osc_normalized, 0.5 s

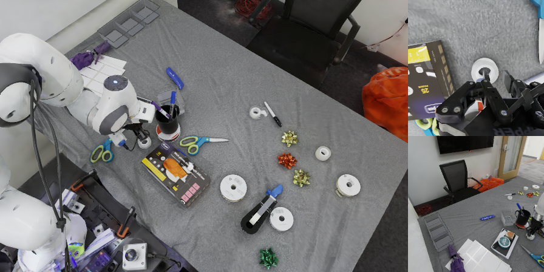R 419 86 48, 0 0 -100, 22 97 0, 30. Camera 193 -443 1052, 35 29 -89, 64 -77 0

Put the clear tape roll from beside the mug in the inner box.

[0.029, 0.011, -0.085, 0.000, 0.000, 0.000, 0.32]
